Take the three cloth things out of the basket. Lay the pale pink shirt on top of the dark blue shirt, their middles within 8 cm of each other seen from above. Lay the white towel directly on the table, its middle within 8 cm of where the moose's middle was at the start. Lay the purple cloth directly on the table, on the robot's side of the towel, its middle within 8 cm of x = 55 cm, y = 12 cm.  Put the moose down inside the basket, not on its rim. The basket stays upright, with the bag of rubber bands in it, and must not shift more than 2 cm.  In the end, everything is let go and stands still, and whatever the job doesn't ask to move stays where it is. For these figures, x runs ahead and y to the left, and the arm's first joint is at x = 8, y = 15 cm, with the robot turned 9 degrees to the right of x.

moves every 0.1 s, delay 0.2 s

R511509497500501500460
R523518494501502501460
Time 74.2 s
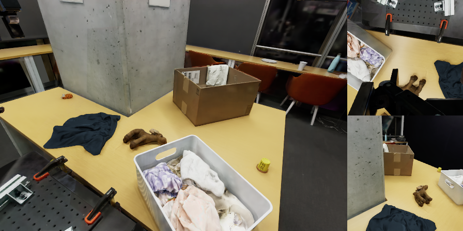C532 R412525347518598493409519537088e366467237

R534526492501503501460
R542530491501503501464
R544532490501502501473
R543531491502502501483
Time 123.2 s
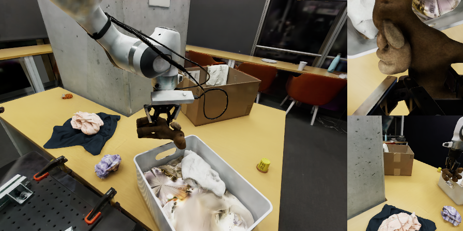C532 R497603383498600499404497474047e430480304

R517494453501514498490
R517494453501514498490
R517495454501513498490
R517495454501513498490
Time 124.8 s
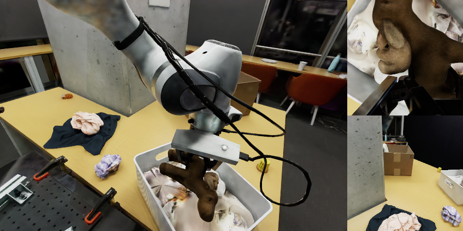C532 R525604329498600500405498531047e435476289

R504546491500503499490
R502550497
R502537500
R502529501
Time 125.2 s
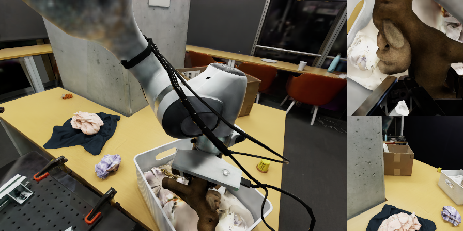C532 R526614325498600499406498535047e438479289

R504523501
R505521502
R505522502
R505521502
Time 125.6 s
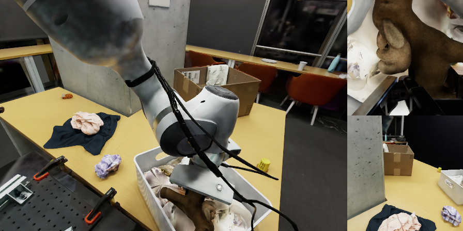C532 R526625324498600499406498535047e443484291

R505519502
R505515502
R505513502
R505511502
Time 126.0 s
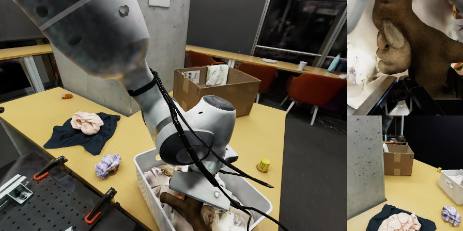C532 R526630324498600499406498535047e445486292

R504510502
R504511502
R504510502
R504508502501500498517
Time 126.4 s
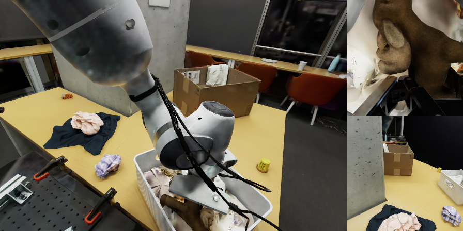C532 R526633324498600499406498535047e447488293

R504507502501500498517
R504507502501500498517
R503506502501500498511
R503505502
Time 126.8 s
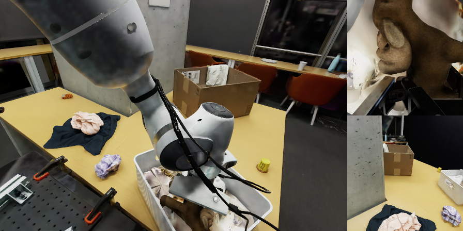C532 R526634324498600499406498535057e447489293

R502503501
hold
hold
hold
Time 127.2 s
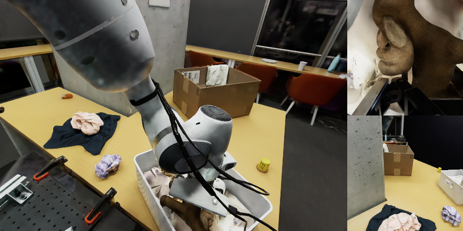C532 R527635325499600500406500535063e448490293

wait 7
R499474500
R499449500
R499431506500498501476
R495421510499497502476
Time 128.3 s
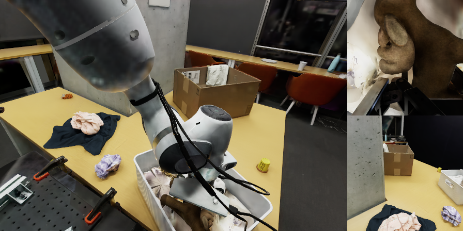C532 R528634325500600500406500535063e447489293

R493442522499491502479
R492468532498485502489
R492492535497482502500
R495508538497480502500
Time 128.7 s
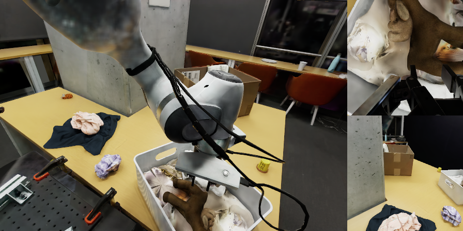C532 R529614331501600502405500532040e441481291

R499515540496480502500
R503516539496480501500
R505513528496485501500
R505511524496486501500
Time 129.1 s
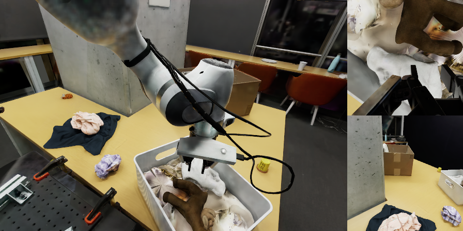C532 R527614344501600503401500516040e440482293

R505509520496487501500
R505508518496488501500
R504507516497489501500
R503507514497490501500
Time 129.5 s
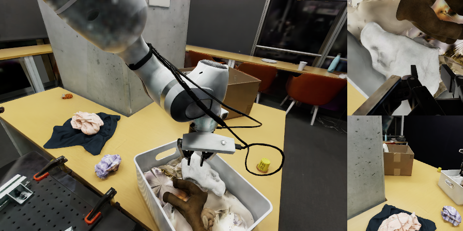C532 R528616353500600503400500503040e443487297

R503506510496491501500
R502505508496492501500
R502505507496493501500
R501505507496493501500
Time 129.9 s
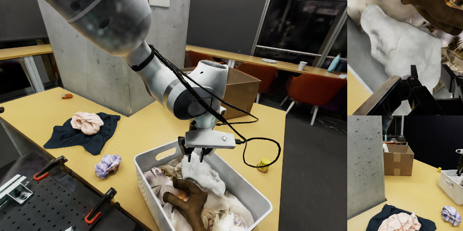C532 R529617358500600503400500498040e445489299

R501505505496493501500
R500504503496494501500
R500504502496494501500
R500503500496495501500
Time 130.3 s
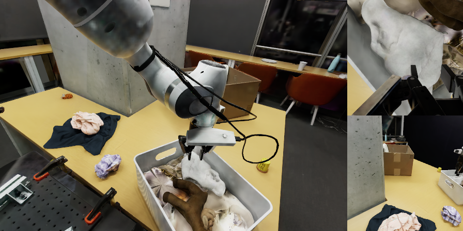C532 R529618360500600503400500494040e445491300

R500503499496496500500
R500503498496496500500
R500503498496496500500
R500503498496497501500
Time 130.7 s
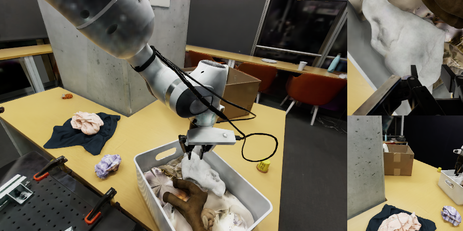C532 R529618361500600503400500492040e446492300

R500503497496497501500
R500502498497497500500
R501502498
R501501497
R501500497
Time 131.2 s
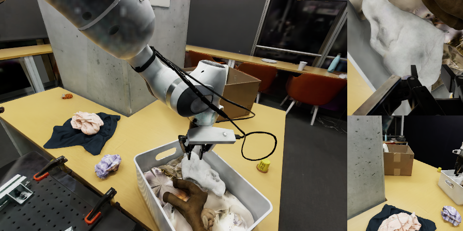C532 R529619361499600501401499490040e446492301

R501499498
hold
hold
hold
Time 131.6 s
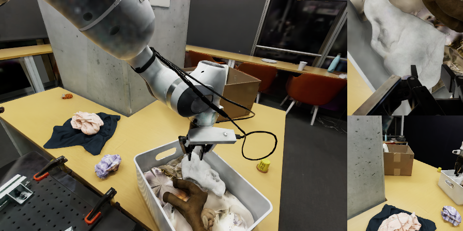C532 R529619361500600500401500489040e446493302

hold
R500513505500499500500
R500526509500497500500
R501533509
R503537508
R506531506
R507524504
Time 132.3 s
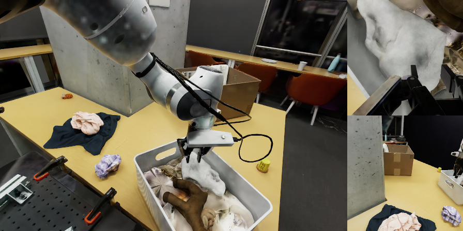C532 R528624362498600498401498487040e447495303

R507515504
R505514503
R505514503
R504514503
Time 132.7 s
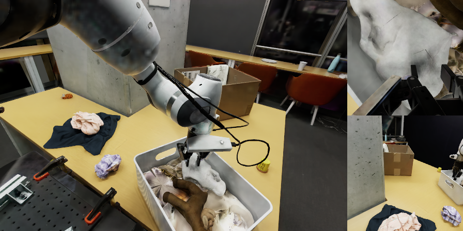C532 R528629362498600498401498486040e449499304

R504514503502500499460
R504513502502500499460
R503514502502500499463
R500515502501500499472
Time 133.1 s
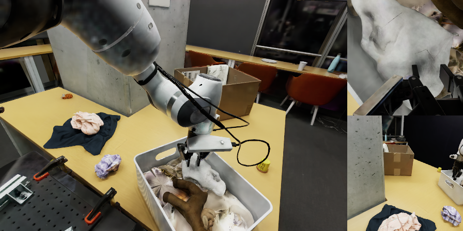C532 R529629363499600499401499486027e449499304

R499514501501501500482
R498514501501500500489
R497513501501500500490
R497513501501500500490
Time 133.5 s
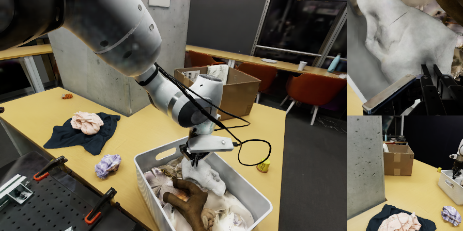C532 R530629363499600499401499486010e449499304

R497513501
R497513501
R497513501
R497513501
R494489499
R491464497
R488440494
R483420492
R483431492
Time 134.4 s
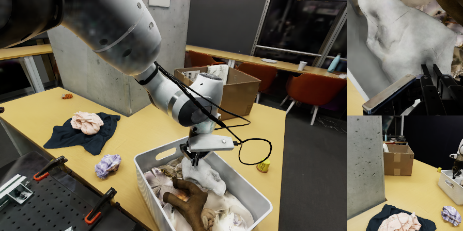C532 R530627363500600499401500486010e448498304

R479427490
R476426489
R477445491502501502490
R480462493502501502490
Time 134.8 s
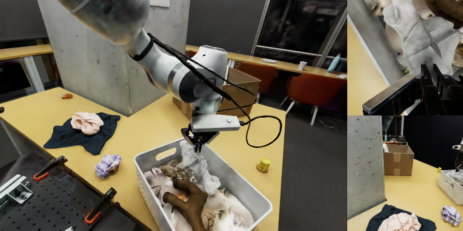C532 R530608362501600498401501486010e443488301

R483480494502501503490
R485491495502501503490
R487495496502501503490
R489494497502501502490
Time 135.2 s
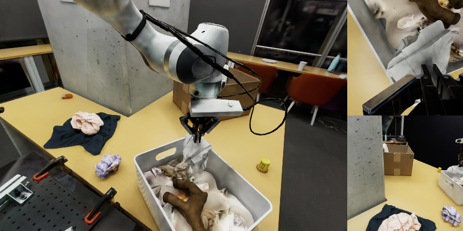C532 R527597361502600498401501486010e438482298

R491492498
R494491499
R496493499
R498496500
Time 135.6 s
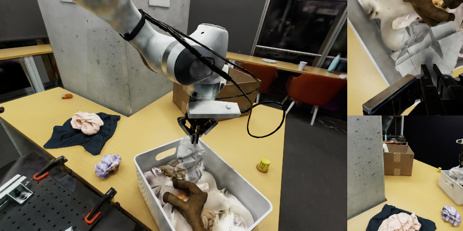C532 R525597360500600499401500487010e437481297

hold
R501502500
R502503501
R502503501
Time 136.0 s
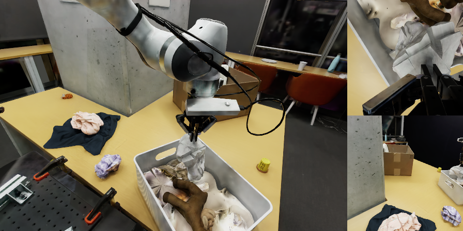C532 R524595360500600499401500487010e436479296

R503502501
R503502501
R503502501
R503502501
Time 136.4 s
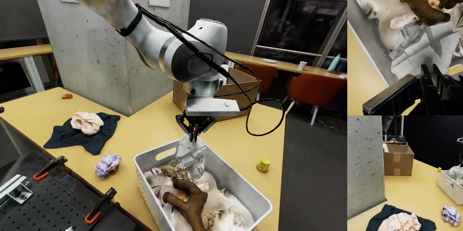C532 R524595360500600499401499487010e436479296

R503502502
R503502502
R503501502
R503501502
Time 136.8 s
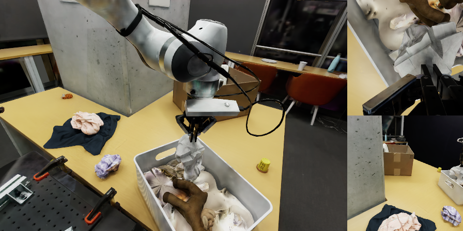C532 R524596359499600499401499487010e436480296

R499476507
R494452512
R484434519
R474424524
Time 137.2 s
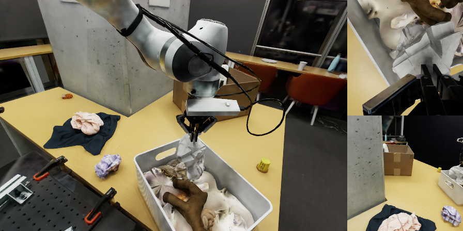C532 R525594360500600500401500487010e436479296

R466437528
R461455530
R461472529
R462487529499502502490
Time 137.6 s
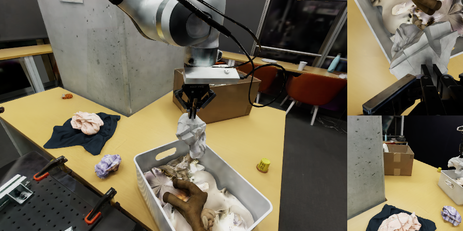C532 R519573370501600501401501485010e430475296

R463495530499503502490
R464497530498503501490
R464502531498503501490
R464507531498503500490
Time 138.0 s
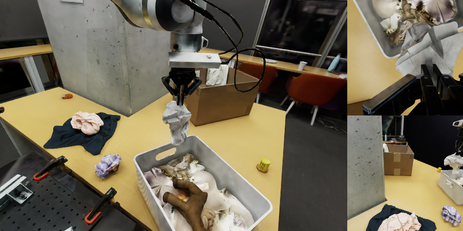C532 R509571381500600502401500484010e426474298

R466511530498503500490
R469519528498503500490
R473525528498502499490
R476528527498502498490
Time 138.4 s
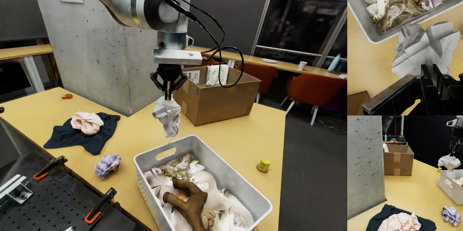C532 R499573390498600501401499485010e425474301

R478532527499502498490
R480534526499502497490
R481534525499502497490
R480535525499502497490
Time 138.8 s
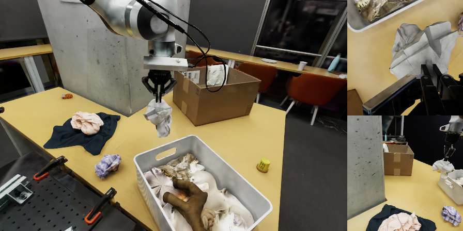C532 R489582399497600501401497485010e425477306

R480535525499502497490
R480534526499502497490
R480535526499502497490
R481535527499502497490
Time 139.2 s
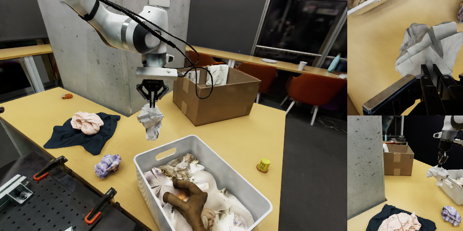C532 R482593407497600501401497485010e426482311

R482535527499502497490
R485537525499502497490
R488540523499502497490
R490542521499501497490
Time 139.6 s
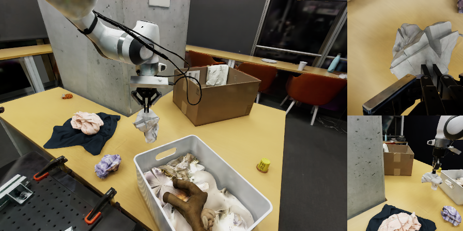C532 R476602413497600500401497486010e427486316

R495545516499501497490
R498547513499501496490
R501547510500502496490
R503534507500502496490
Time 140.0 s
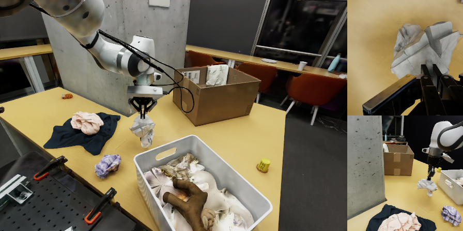C532 R471617418496600500401496485010e429494322

R504530505499502496490
R504525504499501496490
R504524503499501496490
R504523503499501496490
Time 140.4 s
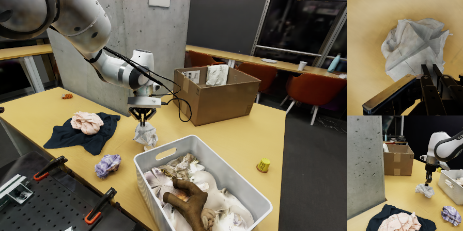C532 R471627419496600500401496486010e431501326

R504520502499501496490
R504517502499501496490
R504513502499501496490
R504511502499501496490
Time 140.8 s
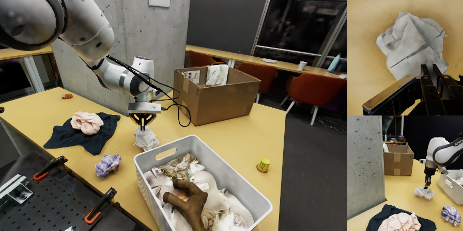C532 R471634419496600500401496486010e432504327

R504510502499501495490
R503510502499501495490
R503511502499501496490
R503508502499501496531
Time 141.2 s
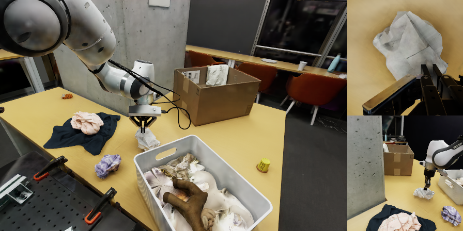C532 R471636419496600500401496486010e432506328

R503506502499501496531
R504503502499501496530
R503502501499501496522
R503502501499501496513
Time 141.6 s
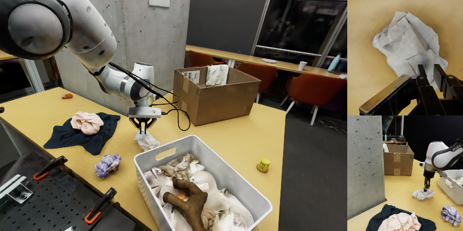C532 R471638420496600501401496486028e432507329

R502502500499501496500
R501502500499501497500
hold
hold
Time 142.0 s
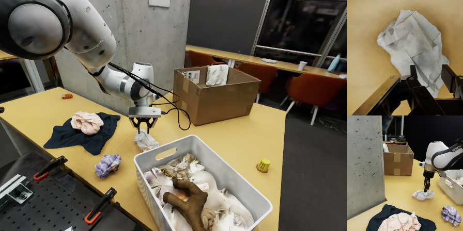C532 R472638420498600500401498487041e432508329

hold
hold
hold
hold
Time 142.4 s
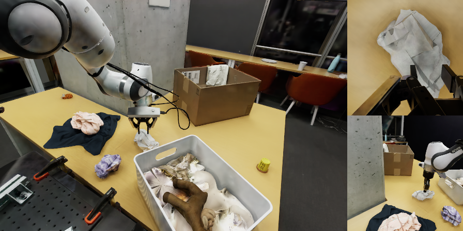C532 R472639420499600500401499487041e431508330

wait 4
R499475498
R498451495
R496428492
R492412486
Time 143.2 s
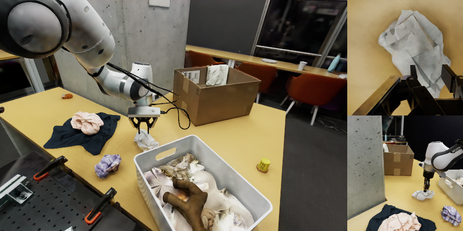C532 R472637420500600500401500487041e431506329

R489431482
R486435479498500503500
R484440478498500504500
R484458480498500504500
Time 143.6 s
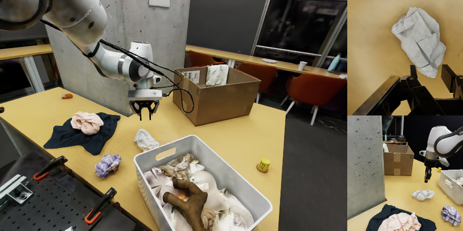C532 R474614421503600502401503487041e427495324

R486472483498499504500
R487487485498499504500
R487495487498499504500
R488498489498499504500
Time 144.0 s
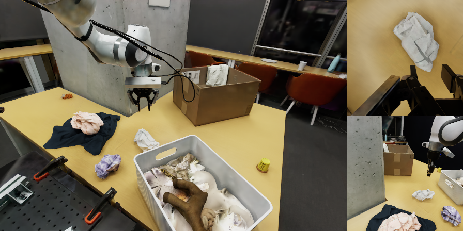C532 R473604419503600501401503487041e425489320

R489497490499499504500
R492495492499499504500
R495494494
R498495496
